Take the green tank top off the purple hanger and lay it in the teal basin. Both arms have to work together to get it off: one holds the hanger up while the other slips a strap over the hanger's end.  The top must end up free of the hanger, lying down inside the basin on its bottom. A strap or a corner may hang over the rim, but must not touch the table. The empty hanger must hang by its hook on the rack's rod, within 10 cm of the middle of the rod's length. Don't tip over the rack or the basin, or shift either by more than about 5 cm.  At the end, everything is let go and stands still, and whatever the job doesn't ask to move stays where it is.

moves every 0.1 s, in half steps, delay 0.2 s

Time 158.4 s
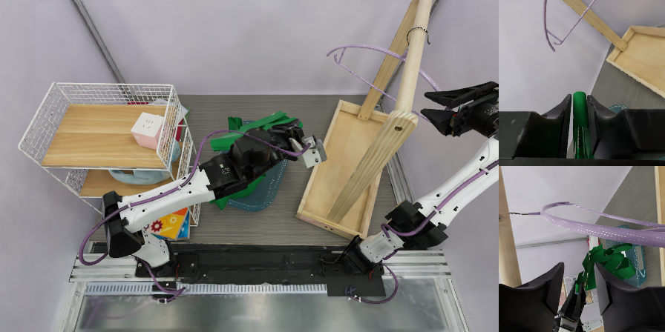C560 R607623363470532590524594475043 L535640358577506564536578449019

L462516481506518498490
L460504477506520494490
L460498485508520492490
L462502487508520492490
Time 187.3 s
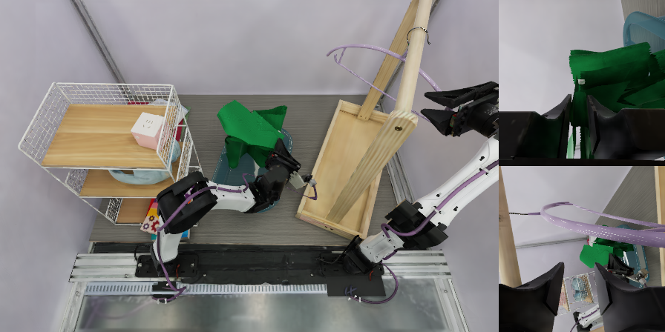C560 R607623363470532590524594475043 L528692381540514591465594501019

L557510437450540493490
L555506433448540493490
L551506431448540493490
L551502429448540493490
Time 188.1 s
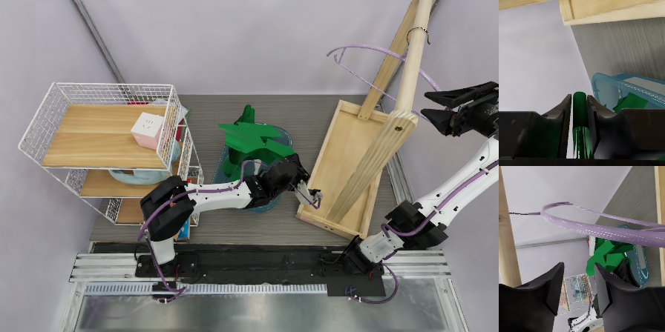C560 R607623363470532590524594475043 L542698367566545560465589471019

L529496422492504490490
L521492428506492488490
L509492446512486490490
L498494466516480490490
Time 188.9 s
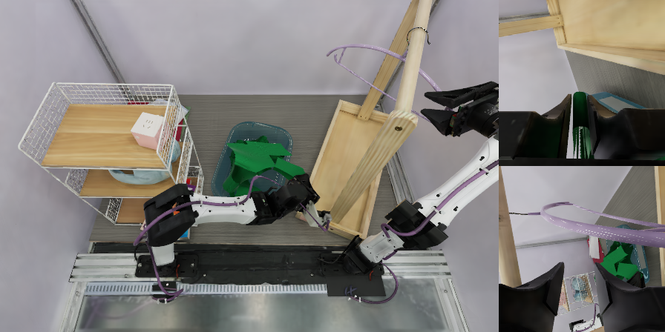C560 R607623363470532590524594475043 L548701351568543559469590471019

L496502490510486496490
L496502490510486496490
L496502488512486496490
L498502488510488496490
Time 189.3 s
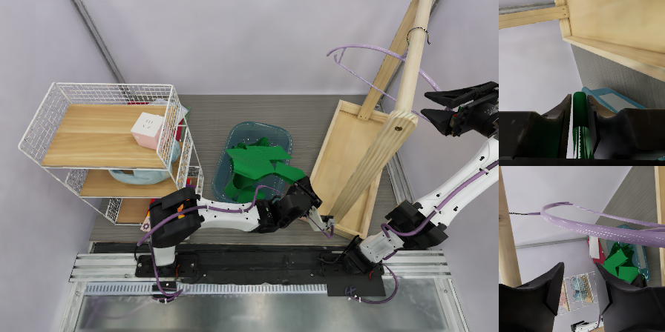C560 R607623363470532590524594475043 L548702349565538566472592474019

L498504488506492496490
L496500494504494498490
L496498498
L496498496
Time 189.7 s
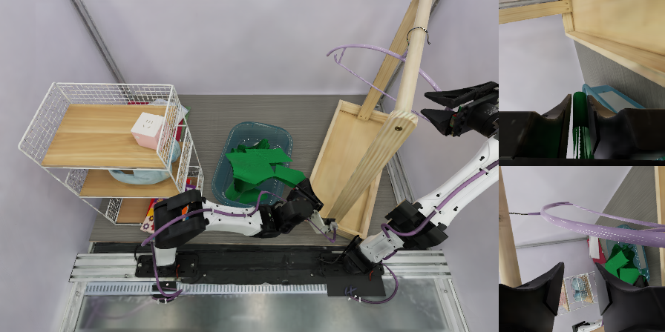C560 R607623363470532590524594475043 L548703348563535569474594476019

L496500496
L498502496
L498502496
hold
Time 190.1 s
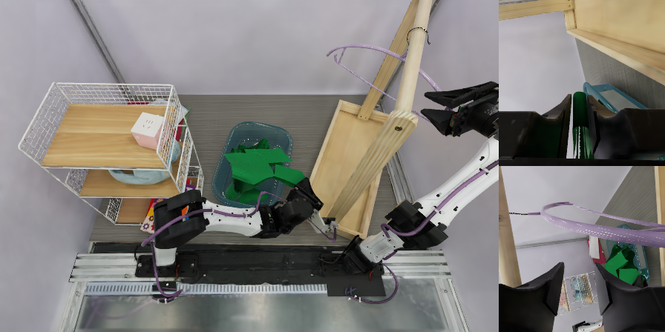C560 R607623363470532590524594475043 L548702348562534570475594477019

hold
hold
hold
L496504498502500500490
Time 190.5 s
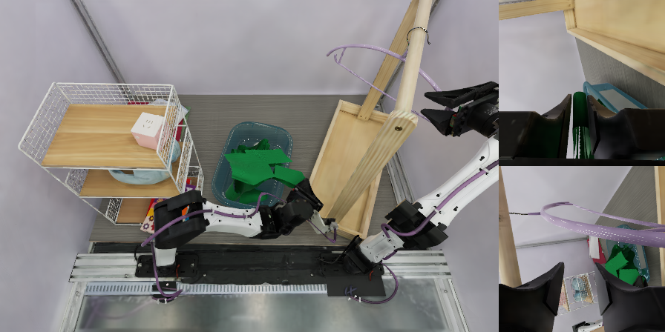C560 R607623363470532590524594475043 L548702348562534571475594477019

L492508496506500500490
L482514492516498498490
L476514490526496496490
L474510490532494496490
L476504494534494494490
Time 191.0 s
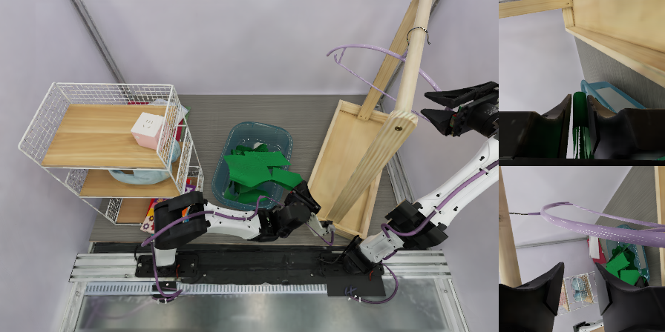C560 R607623363470532590524594475043 L545706346562531572475595480019

L480490498532494494490
L482480502530494492490
L486476502526494492490
L488480500524496494490
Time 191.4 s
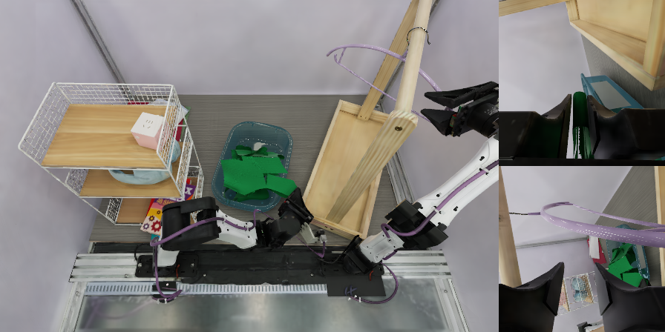C560 R607623363470532590524594475043 L541711344560522577475597492019

L488486498522496496490
L492488498518498498490
L492490500516498498490
L490492500514496498490
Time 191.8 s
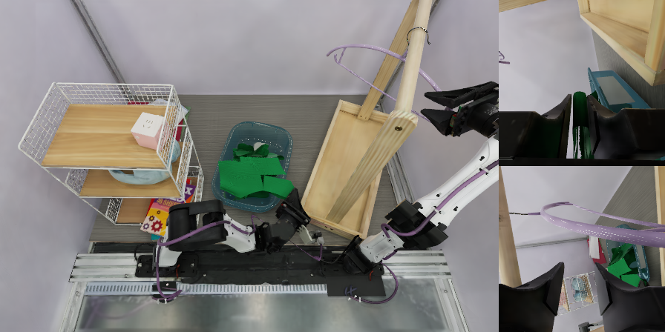C560 R607623363470532590524594475043 L539710343559513579478598500019

L492494500512498498490
L496496500508498500490
L498496502
L500494502
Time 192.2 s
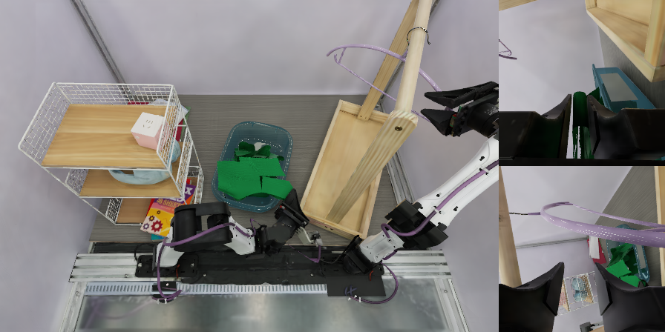C560 R607623363470532590524594475043 L538710343558509581479598505019

hold
hold
hold
hold
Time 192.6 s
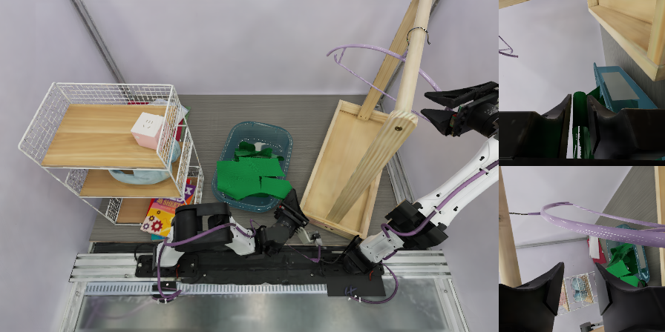C560 R607623363470532590524594475043 L538709343558508581480598505019

hold
hold
hold
hold
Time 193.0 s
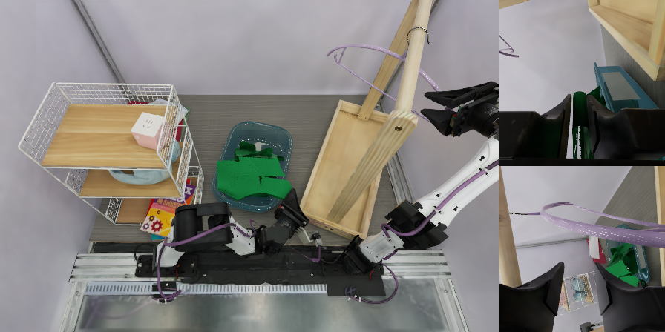C560 R607623363470532590524594475043 L538709343558507581479598506019

hold
hold
hold
L502502502500500500540
L502502502500500500540
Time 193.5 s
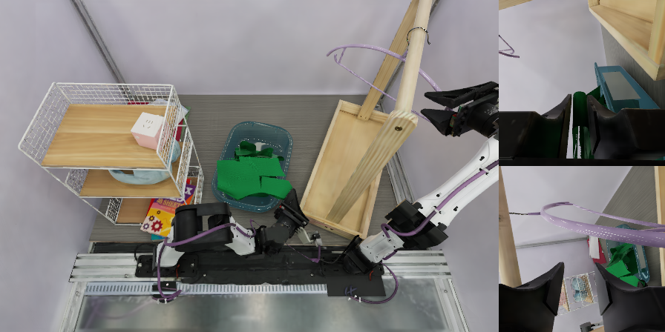C560 R607623363470532590524594475043 L538709343558507581479598506019

L500500502500500500537
L502498502498500498505
L502498500
hold
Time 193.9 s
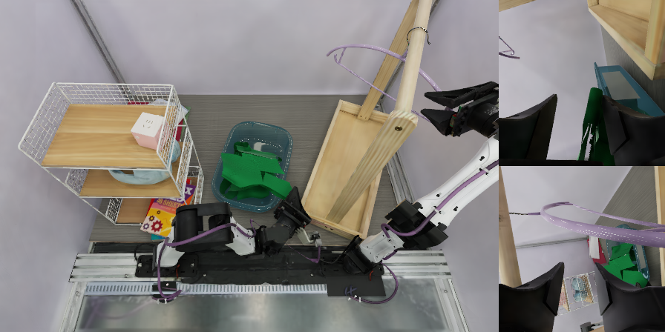C560 R607623363470532590524594475043 L538709343558508581478597507058

hold
hold
hold
hold
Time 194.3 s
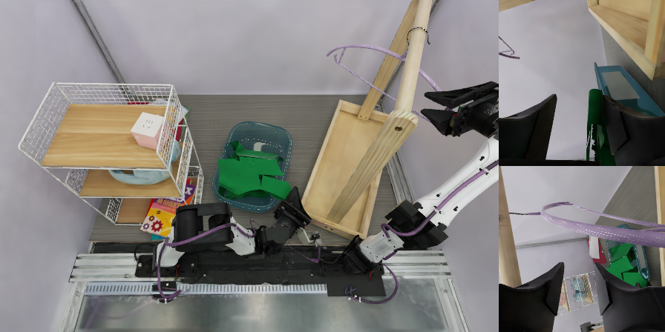C560 R607623363470532590524594475043 L538709343558508581478597506059

L500496490
L498494480
L493492458
L489488438
L483484426
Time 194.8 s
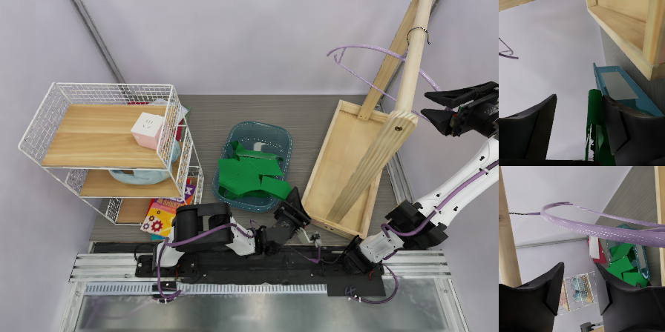C560 R607623363470532590524594475043 L538710342558508581478597506059

L475482432
L471480450502492498500
L470484464502492498500
L470488470502492500500
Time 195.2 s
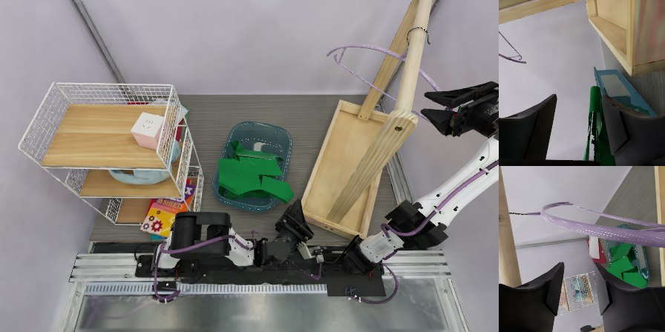C560 R607623363470532590524594475043 L539709330561508579479597507059

L472488474500492500500
L476486474500492498500
L478484478500494498500
L478488484500494500500
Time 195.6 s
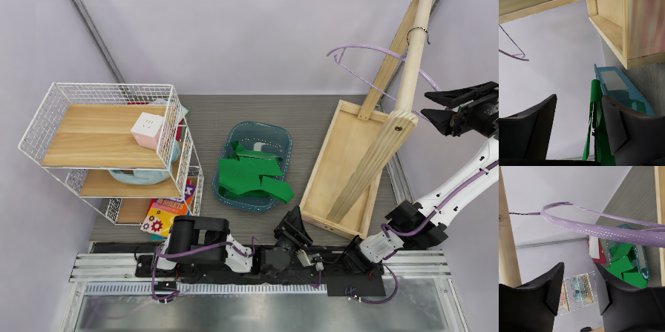C560 R607623363470532590524594475043 L537708325560508579478597507059

L480490484
L478490484
L480490482
L480490488
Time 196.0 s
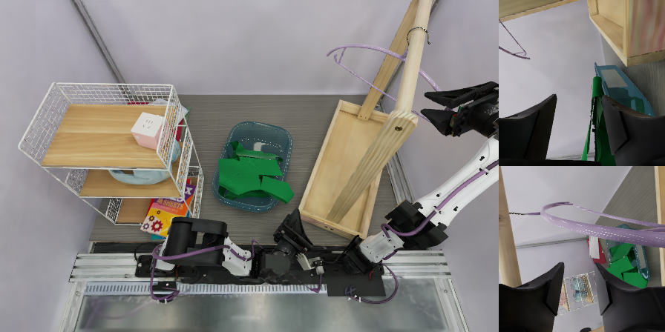C560 R607623363470532590524594475043 L537708323560508580479598506059

L482492494
L482492498
L482492498
L484492498
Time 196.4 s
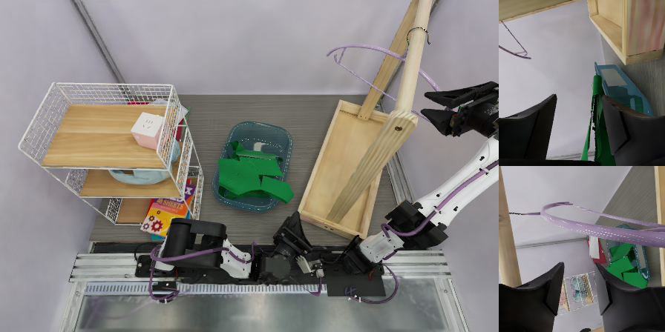C560 R607623363470532590524594475043 L536708322560508580479598506059

L484492498
L486492498
L490496498
L494500500
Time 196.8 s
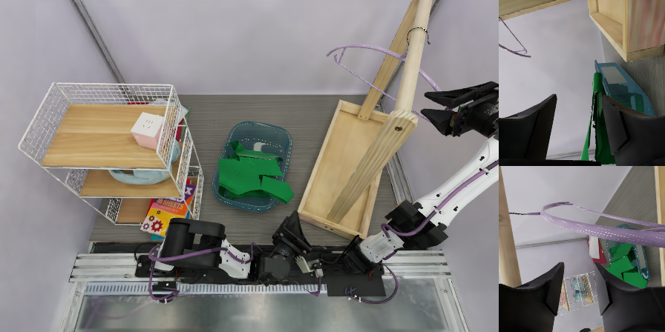C560 R607623363470532590524594475043 L535707321559508580479597506059

hold
hold
hold
hold
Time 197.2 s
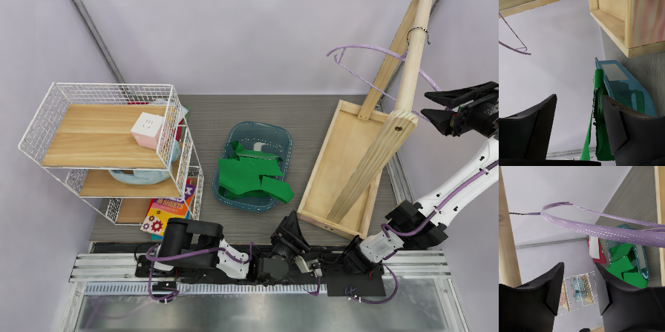C560 R607623363470532590524594475043 L534706321558508581479597506059

hold
hold
hold
hold
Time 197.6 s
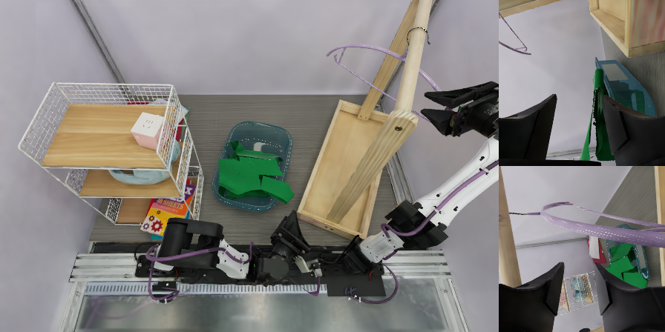C560 R607623363470532590524594475043 L534706321558508581479597506059

hold
hold
hold
hold
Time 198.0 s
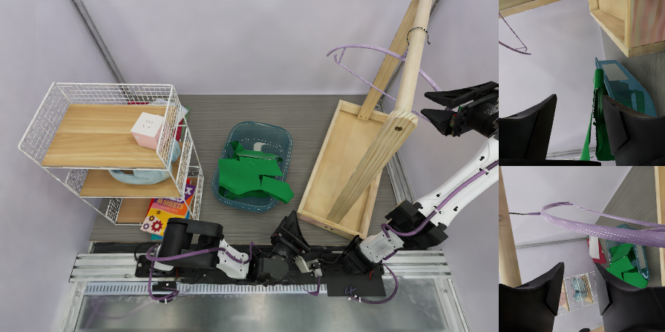C560 R607623363470532590524594475043 L534706321558508581478597506059

hold
hold
hold
hold
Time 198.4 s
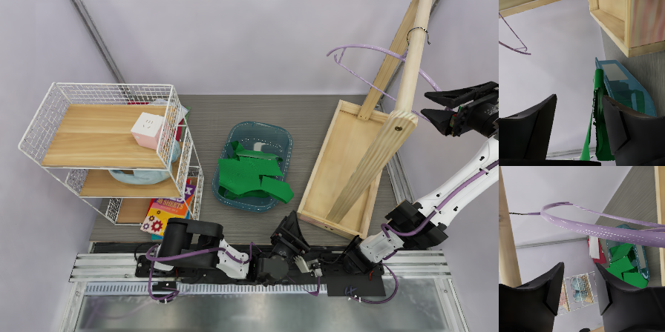C560 R607623363470532590524594475043 L534706321558508581478597506059

done
